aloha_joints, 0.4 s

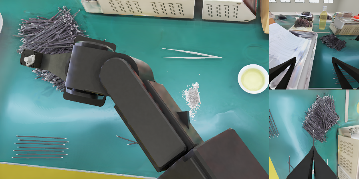R joints -56 7 60 -55 -30 41 62, 551 7 81, 25 22 -94, 97 -14 22, 0. L joints -5 -5 1 105 6 1 -32, 438 228 94, 93 -1 -38, -1 -100 0, 99. Camera 346 -166 813, 24 12 -96, 10 -99 -10
[-0.092, -0.090, 0.018, 1.836, 0.097, 0.010, -0.566, 0.99, -0.975, 0.128, 1.048, -0.966, -0.529, 0.715, 1.077, 0.00]

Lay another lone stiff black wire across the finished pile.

[-0.090, -0.086, 0.014, 1.835, 0.092, 0.012, -0.567, 0.99, -1.067, -0.010, 1.212, -0.770, -0.231, 0.756, 0.707, 0.00]
